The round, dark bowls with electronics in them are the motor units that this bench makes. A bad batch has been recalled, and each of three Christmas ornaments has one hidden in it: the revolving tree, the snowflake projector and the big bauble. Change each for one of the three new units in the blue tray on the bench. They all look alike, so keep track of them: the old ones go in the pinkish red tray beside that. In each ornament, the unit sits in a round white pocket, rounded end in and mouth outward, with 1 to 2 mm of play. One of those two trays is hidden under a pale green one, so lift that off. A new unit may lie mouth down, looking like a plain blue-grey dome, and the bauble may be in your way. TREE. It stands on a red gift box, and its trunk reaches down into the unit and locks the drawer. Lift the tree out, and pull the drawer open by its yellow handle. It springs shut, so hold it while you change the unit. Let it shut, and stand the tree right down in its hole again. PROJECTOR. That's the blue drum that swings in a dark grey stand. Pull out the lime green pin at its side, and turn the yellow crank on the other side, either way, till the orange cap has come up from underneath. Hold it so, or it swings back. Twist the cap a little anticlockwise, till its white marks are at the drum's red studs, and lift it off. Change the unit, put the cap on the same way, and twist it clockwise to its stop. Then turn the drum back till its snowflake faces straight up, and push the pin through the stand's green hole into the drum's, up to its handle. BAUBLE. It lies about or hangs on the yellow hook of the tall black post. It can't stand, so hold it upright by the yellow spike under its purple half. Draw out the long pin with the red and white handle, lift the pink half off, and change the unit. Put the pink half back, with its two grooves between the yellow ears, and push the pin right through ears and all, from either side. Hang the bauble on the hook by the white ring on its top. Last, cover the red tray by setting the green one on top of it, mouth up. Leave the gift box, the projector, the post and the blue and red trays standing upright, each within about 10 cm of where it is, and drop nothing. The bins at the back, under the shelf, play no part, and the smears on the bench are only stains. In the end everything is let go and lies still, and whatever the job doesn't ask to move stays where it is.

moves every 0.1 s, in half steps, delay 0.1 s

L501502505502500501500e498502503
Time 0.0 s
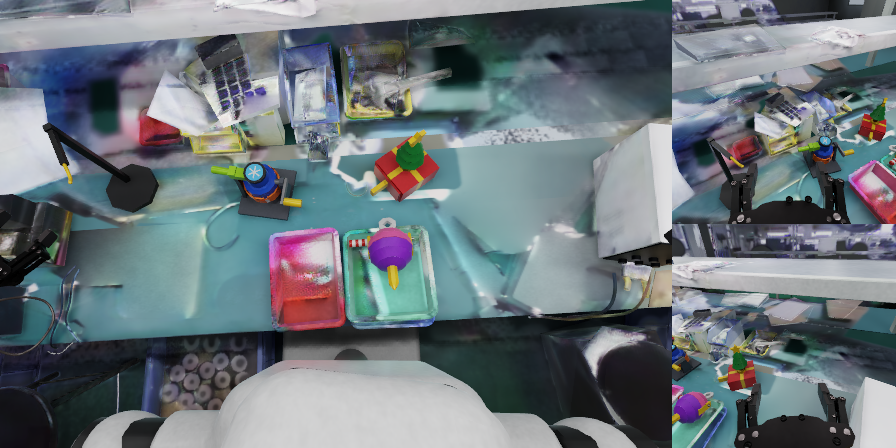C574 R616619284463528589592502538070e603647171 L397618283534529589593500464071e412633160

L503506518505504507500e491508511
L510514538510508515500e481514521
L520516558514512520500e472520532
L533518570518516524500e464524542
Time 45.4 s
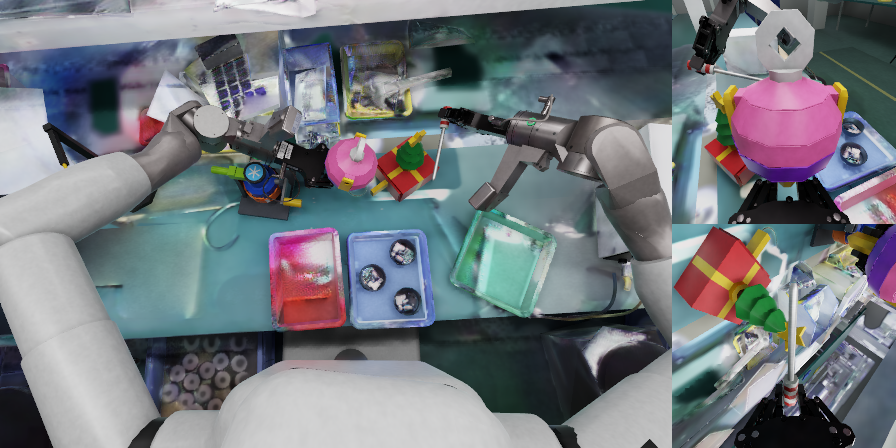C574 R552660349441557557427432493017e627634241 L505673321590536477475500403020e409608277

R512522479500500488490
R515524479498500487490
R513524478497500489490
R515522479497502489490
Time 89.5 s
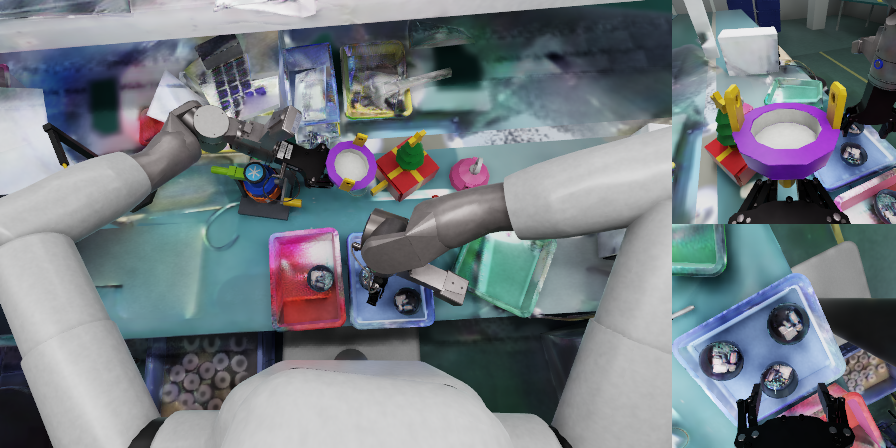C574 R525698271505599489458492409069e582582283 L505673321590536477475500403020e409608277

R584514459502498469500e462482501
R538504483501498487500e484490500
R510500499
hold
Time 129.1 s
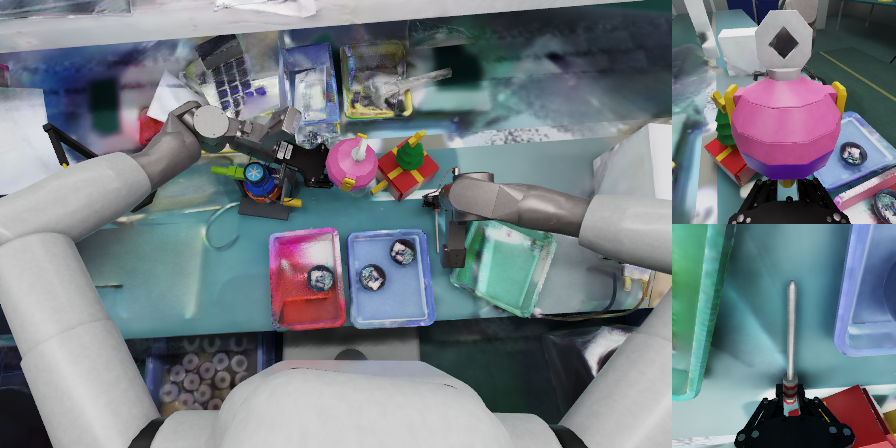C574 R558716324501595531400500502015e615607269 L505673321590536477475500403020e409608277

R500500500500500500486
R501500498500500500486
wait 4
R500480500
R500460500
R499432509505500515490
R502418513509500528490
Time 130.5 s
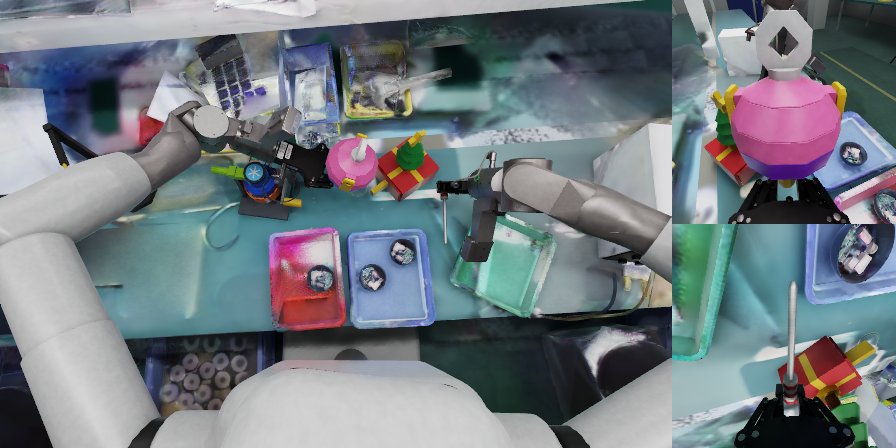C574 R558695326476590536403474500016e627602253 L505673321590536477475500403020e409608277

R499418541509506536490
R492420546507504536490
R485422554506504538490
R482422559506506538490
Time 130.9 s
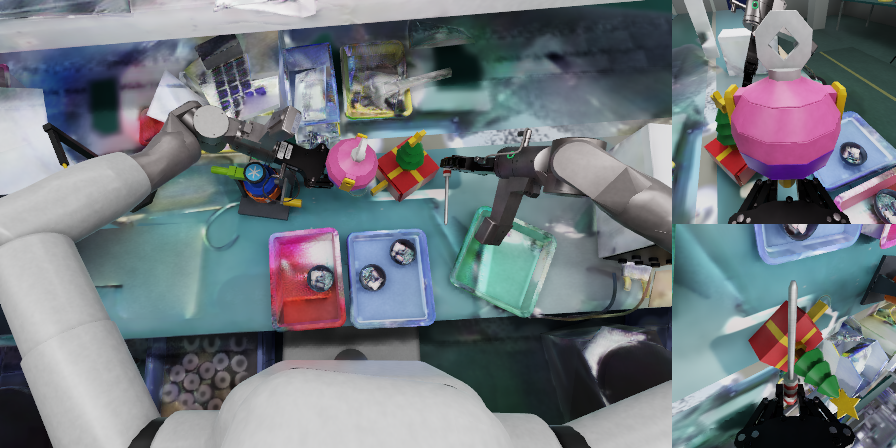C574 R556679334453578541414449500016e631602246 L505673321590536477475500403020e409608277

R475426562504506537490
R468432563502504536490
R458436568502504536490
R451440573502504536490
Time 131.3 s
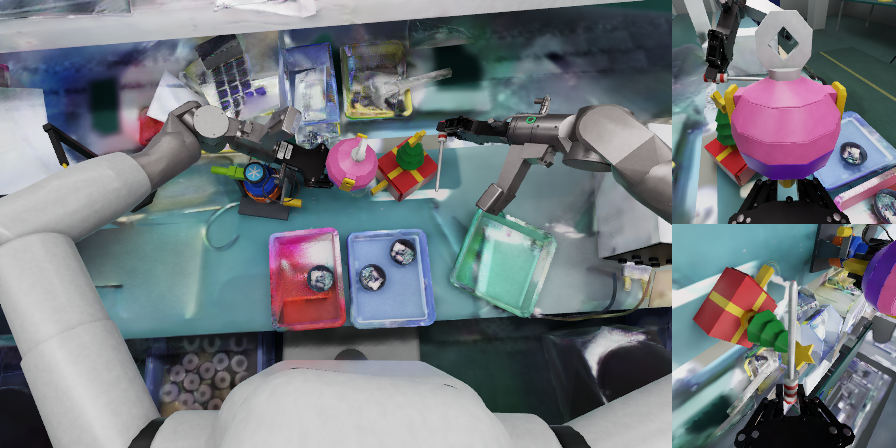C574 R550664347435562544432427502016e629602250 L505673321590536477475500403020e409608277

R463462552500502523490
R476484530499502513490
R481488521498502511490
R481488521498502511490
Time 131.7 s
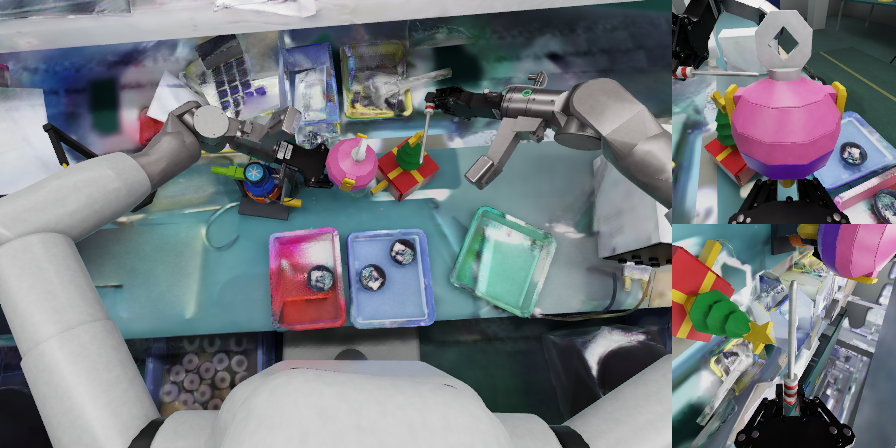C574 R543657356427551546444417503016e625602257 L505673321590536477475500403020e409608277

R481486521501500510490
R481486521501500510490
R481486521498500511490
R481488517499500509490
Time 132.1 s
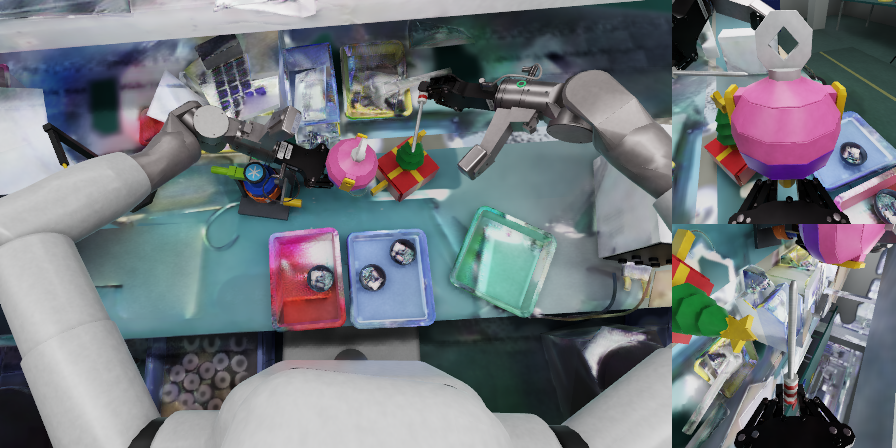C574 R540655360424545546450413503016e623603260 L505673321590536477475500403020e409608277

R481490517500502507490
R478490517499502509490
R476490518498500511490
R475492520499500509490
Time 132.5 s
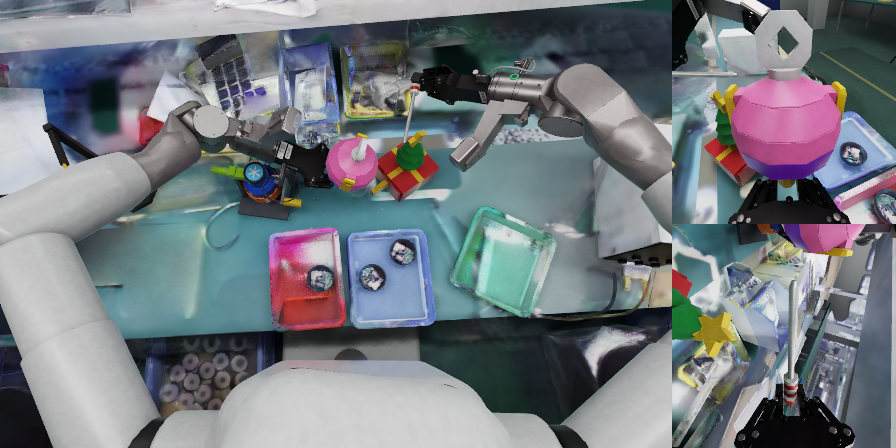C574 R536653364422541547456411504016e620604263 L505673321590536477475500403020e409608277

R475492520499502509490
R475492520499502509490
R477492519499500509490
R481492517499500509490
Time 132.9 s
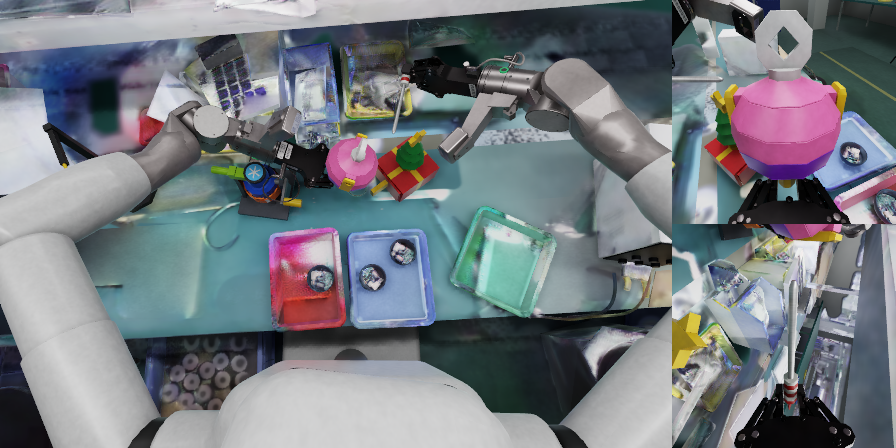C574 R532652367420537547460408505016e617605267 L505673321590536477475500403020e409608277

R479496509499502509490
R474498501500502507490
R471500497499502506490
R473498498499500506490
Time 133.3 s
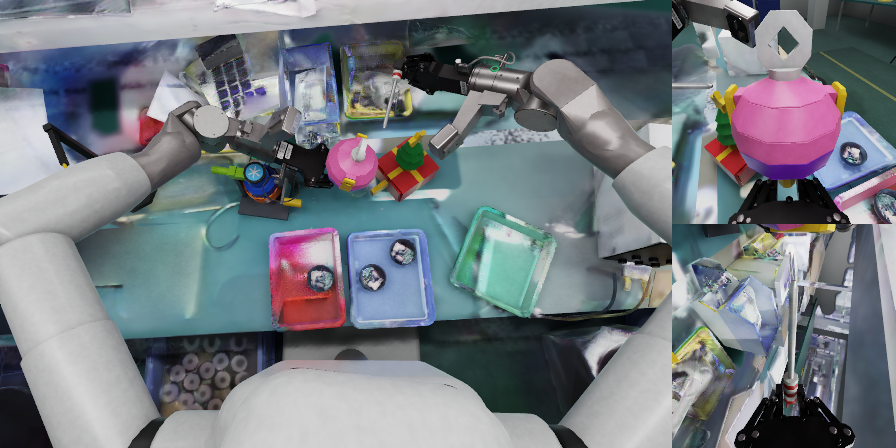C574 R527651369419533549466406506016e615607269 L505673321590536477475500403020e409608277

R477498500499500506490
R480498502
R483498502500502504490
R484496500
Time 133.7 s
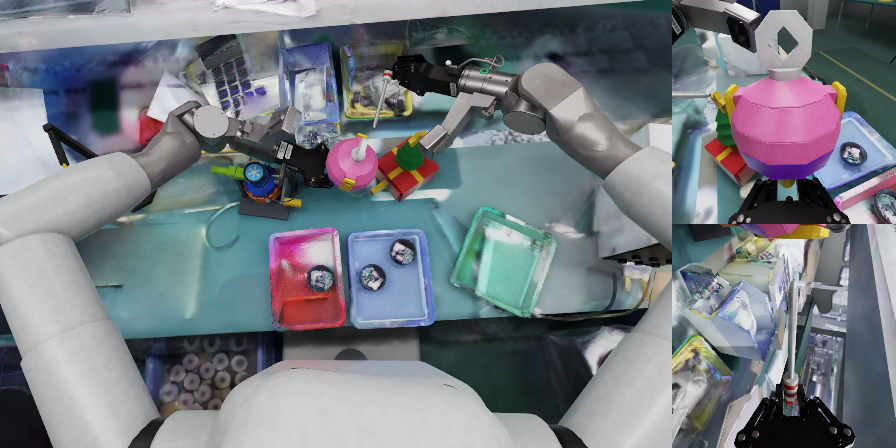C574 R523651369418530549469405507016e614608270 L505673321590536477475500403020e409608277

R483498497500500504490
R485496498
R487498499498500503490
R488496500
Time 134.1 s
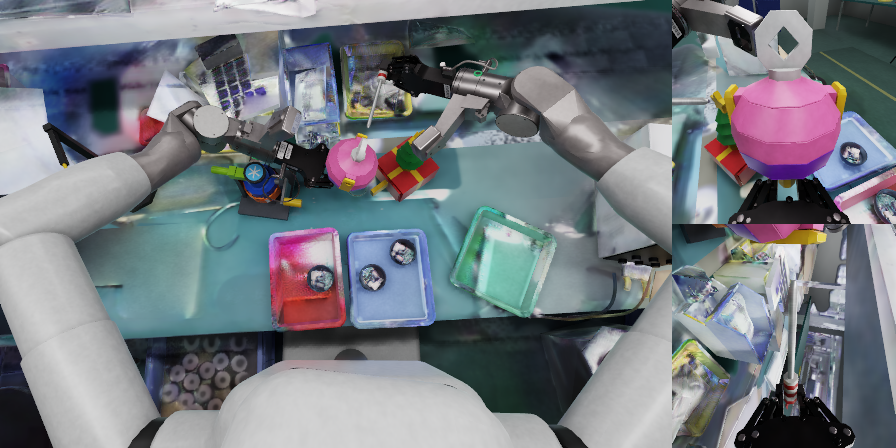C574 R521652369418529549470405507016e613608271 L505673321590536477475500403020e409608277

R492498498
R496498495
R497498494
R499498495
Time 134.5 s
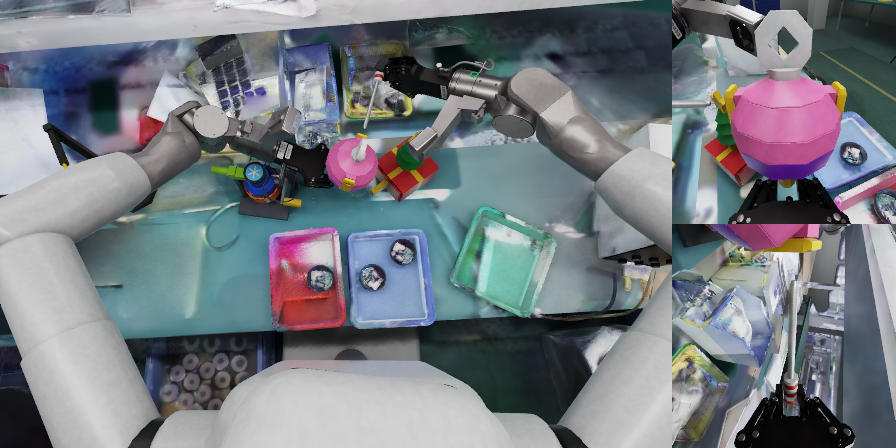C574 R519651368418529549471405507016e613608271 L505673321590536477475500403020e409608277

R499498495
R499496495
R497496494
R497496494
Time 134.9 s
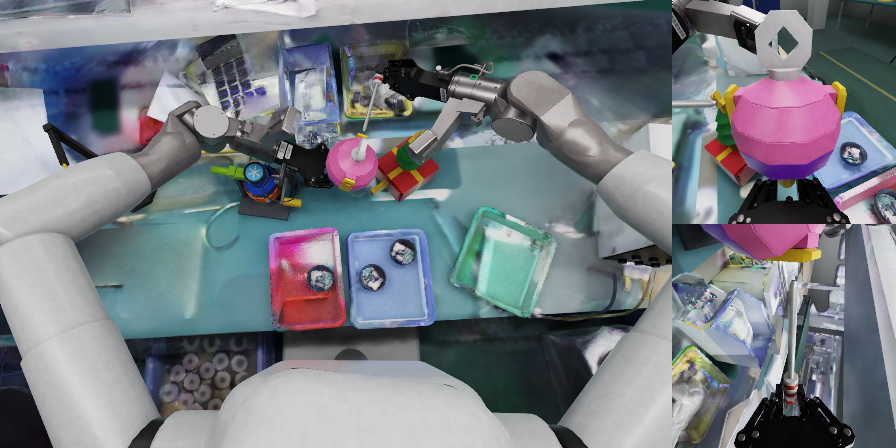C574 R519652367418529549471405508016e614608270 L505673321590536477475500403020e409608277

R499496495
R499496495
R499496495
R499496495
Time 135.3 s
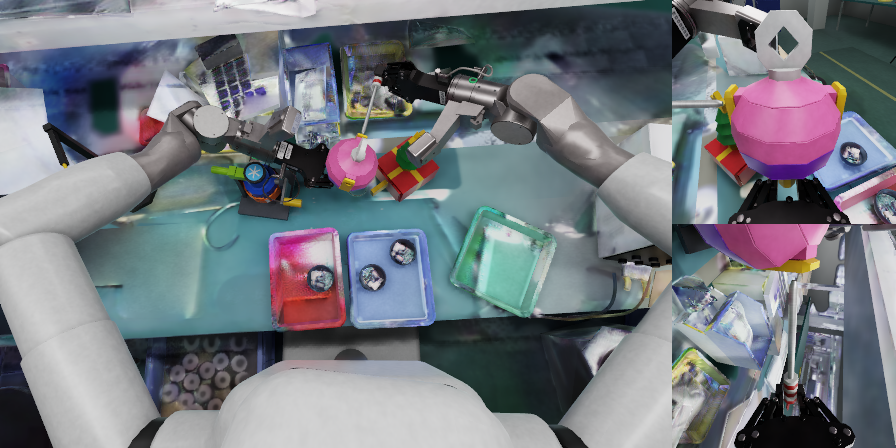C574 R519652366418529549471404508016e614608269 L505673321590536477475500403020e409608277

hold
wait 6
R499500502
R497500501501498503490
R497500498
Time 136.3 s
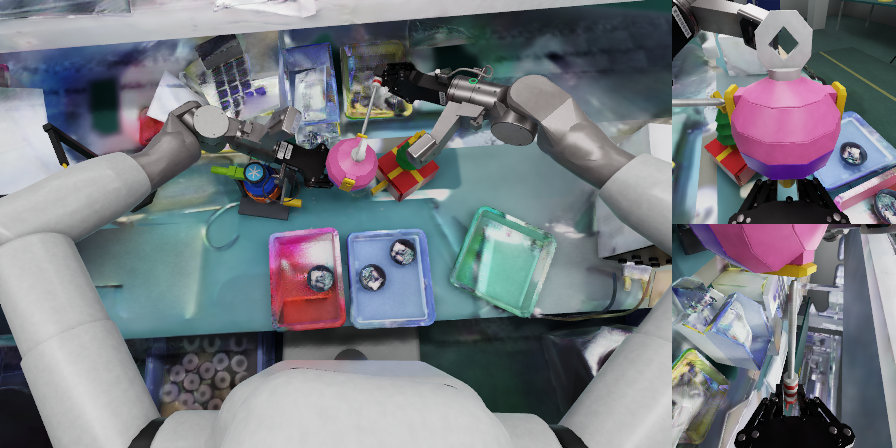C574 R519651365417528549472404507016e615608269 L505673321590536477475500403020e409608277

R497504494
R496502495
R499502495
R499500495
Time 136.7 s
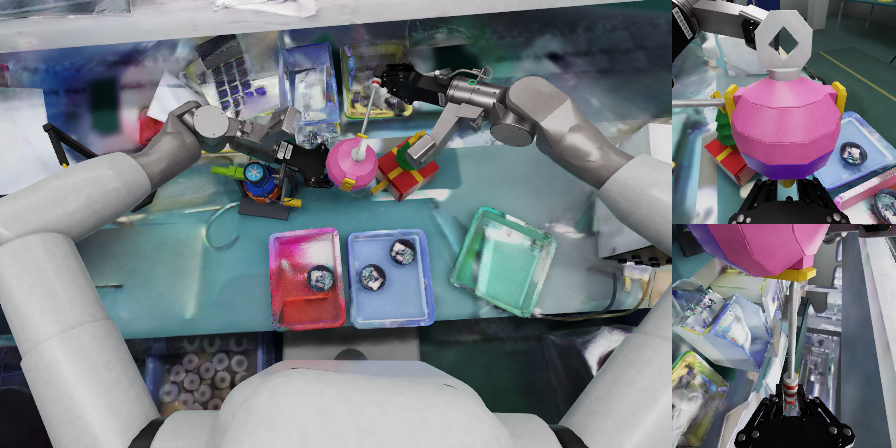C574 R518651365417527549472404507016e615608269 L505673321590536477475500403020e409608277

R499500495
R499500495
R499500495
R499500495
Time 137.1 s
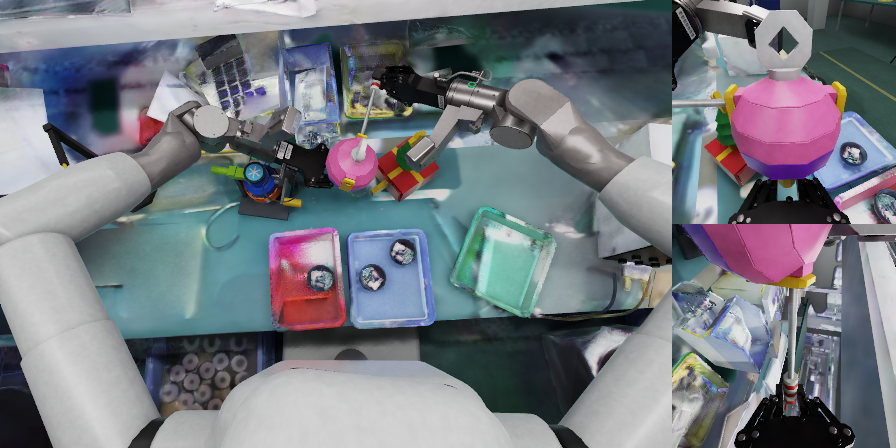C574 R518651364417527549472404507016e615608269 L505673321590536477475500403020e409608277

R499500495
R498500492
R498500492
R499502495
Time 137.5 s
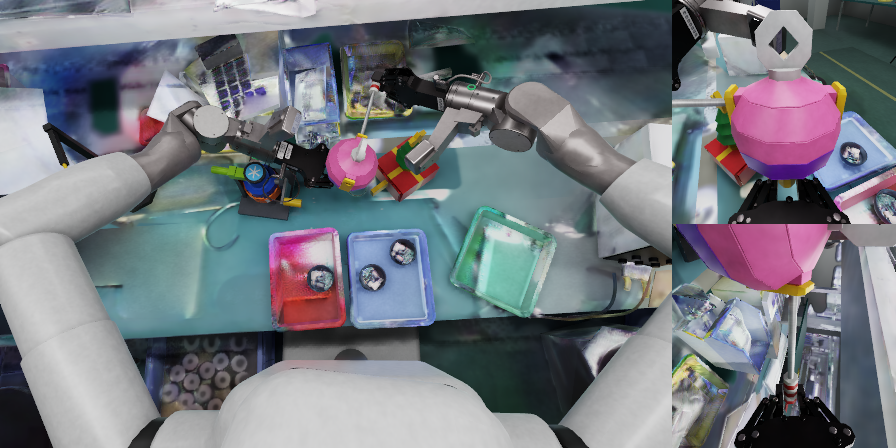C574 R517651362417527549473404507016e616608268 L505673321590536477475500403020e409608277

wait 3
R499500497
R499500495
R497500494
R497500494
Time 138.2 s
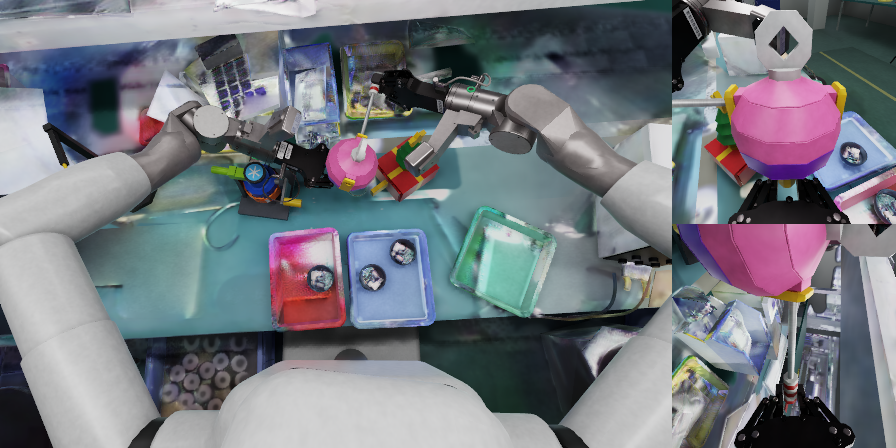C574 R517651361417527549473404507016e616608267 L505673321590536477475500403020e409608277

R498502492
R498502492
R498500492
R498500492
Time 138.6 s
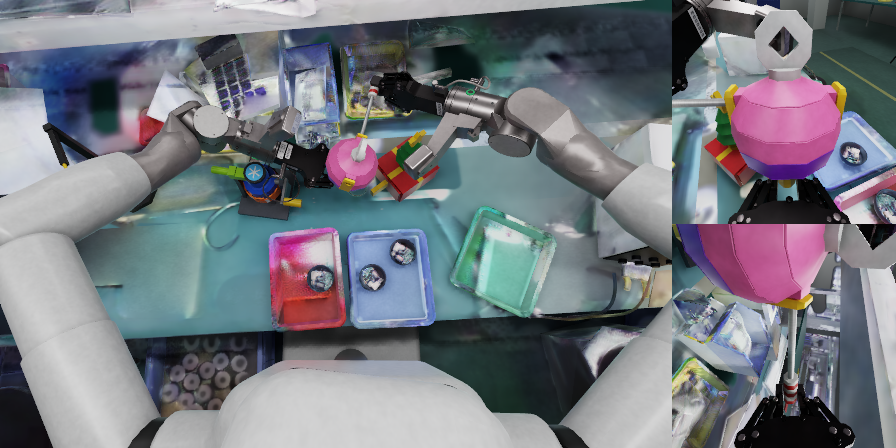C574 R517651360417527549473404507016e617608267 L505673321590536477475500403020e409608277

R498500492
R499500495
R499500495
R499500495
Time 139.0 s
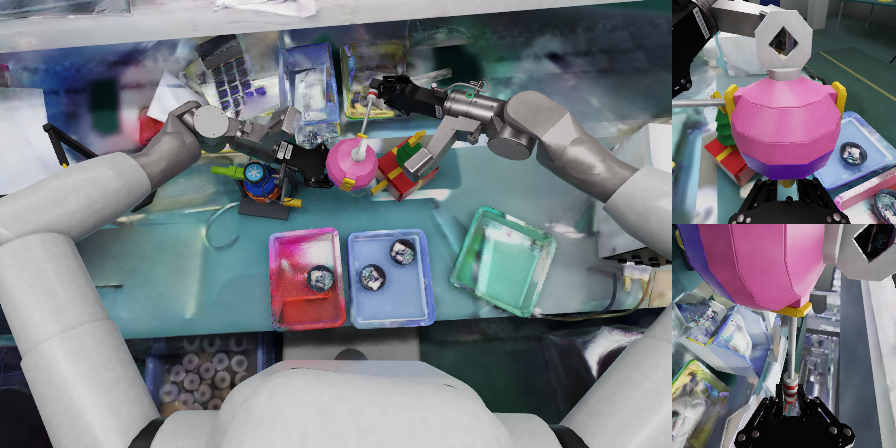C574 R516651359417527549473404507016e617608266 L505673321590536477475500403020e409608277

R499500495
R500500493
R498500492
R498500492
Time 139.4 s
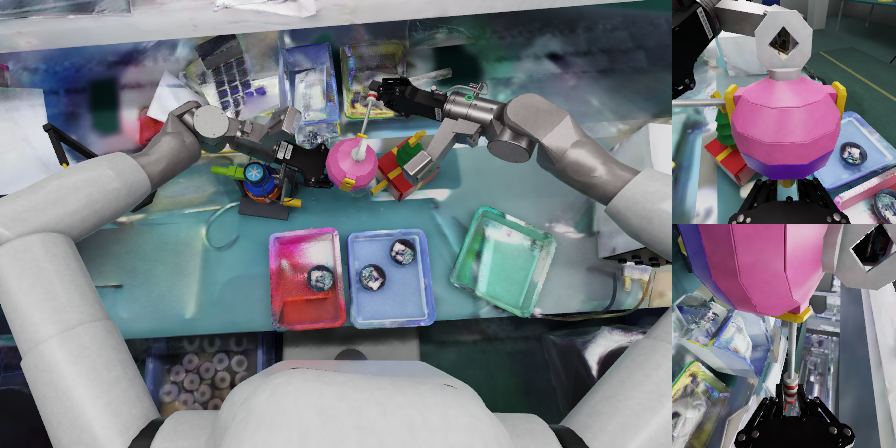C574 R516651358417527549473404507016e618608266 L505673321590536477475500403020e409608277

R497500494
R499500495
R498500492
R499500495
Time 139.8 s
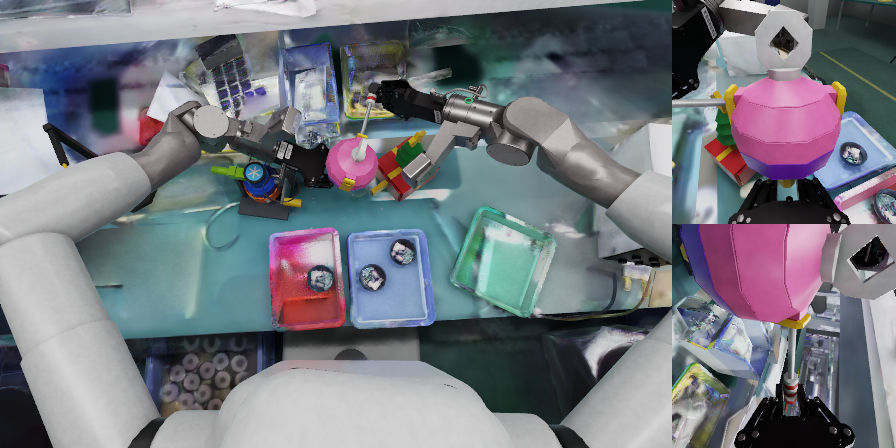C574 R516651356417527549473404507016e619608265 L505673321590536477475500403020e409608277

R499500495
R499500495
R498500492
R498500492
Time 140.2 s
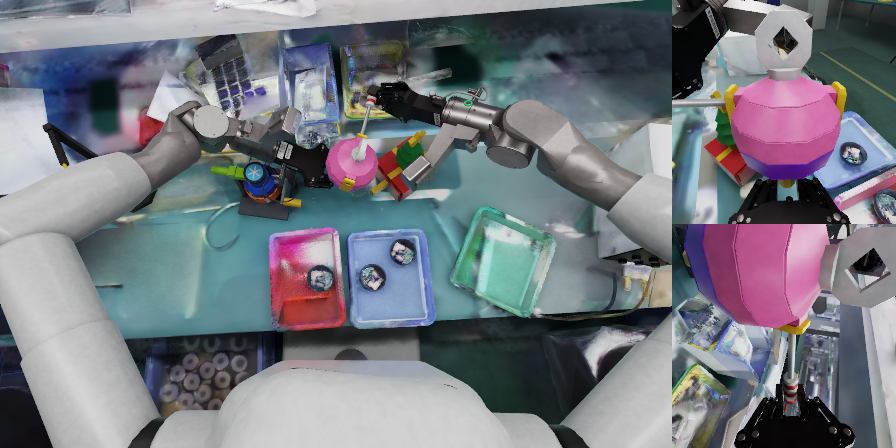C574 R515651355417527549473404507016e619608264 L505673321590536477475500403020e409608277

R498500492
R498500492
R497500494
R499500495
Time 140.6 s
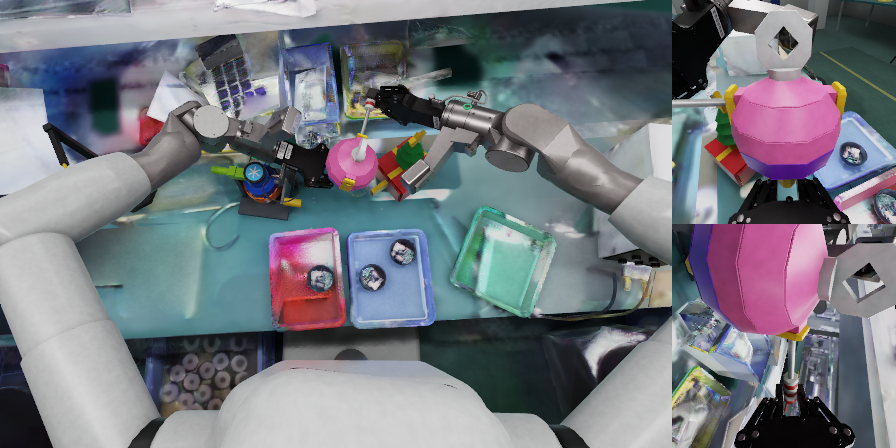C574 R515651354417527549473404507016e620608264 L505673321590536477475500403020e409608277

R498500492
R498500492
R499500495
R499500495
